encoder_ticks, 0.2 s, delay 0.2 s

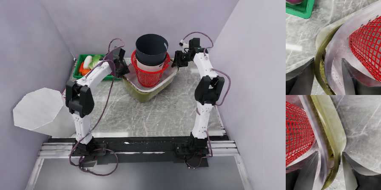R joints -2 131 125 -49 -25 -4, 548 -254 160, 53 42 -74, 28 -91 -32, 46. L joints -23 116 104 -45 -7 -42, 460 111 158, 54 -10 -84, 29 -91 29, 48. Camera -124 7 864, 51 -3 -86, -2 -100 2
2023,3541,3466,1491,1761,2004,46,1782,3371,3235,1533,1971,1566,48

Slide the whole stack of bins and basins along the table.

2022,3540,3464,1492,1761,2003,0,1785,3369,3235,1532,1972,1569,0
